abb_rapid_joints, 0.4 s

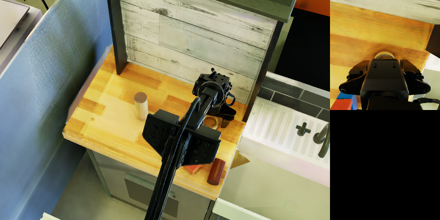R joints 2 44 -5 2 51 -12, 402 8 24, 0 0 -100, 21 -98 0, 51. Camera -35 -73 912, 41 19 -89, 42 -91 0
MoveAbsJ [1.6,43.9,-5.3,1.9,50.9,-12.3], vmax, fine, tool0;
g_MoveTo 51.2;

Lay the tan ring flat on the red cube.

MoveAbsJ [1.6,45.1,-5.0,2.3,48.9,-12.6], vmax, fine, tool0;
g_MoveTo 52.0;
